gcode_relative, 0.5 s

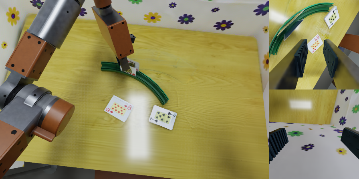R 381 -362 429, 29 1 -96, 96 1 29, 88. L 523 95 152, -45 -22 -87, -78 -38 50, 24. Camera 282 67 664, 29 -1 -96, -1 -100 1

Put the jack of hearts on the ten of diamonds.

T2 G91 G1 X12.8 Y-9.8 Z-4.4 A2.9 B-6.5 C-12.1 S24.0
